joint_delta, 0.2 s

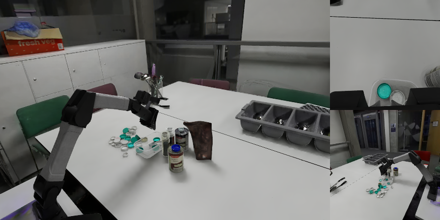R joints 6 128 103 -19 -1 0, 572 64 105, 71 10 -69, 13 -99 -2, 19. Camera -49 -652 640, 65 64 -41, 68 -73 -6

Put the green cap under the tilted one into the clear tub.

R544440480411558593501
